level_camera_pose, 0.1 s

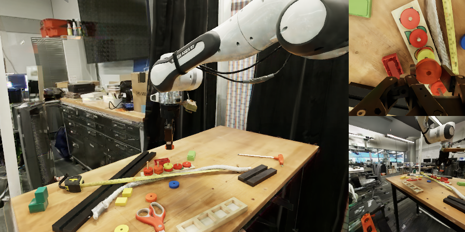R -28 296 772, -3 100 -3, -5 -3 -100, 35. Camera 407, -1 22 97, 100 3 0
R493574443497600497495497400035

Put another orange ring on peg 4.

R487576440499600499492499400000
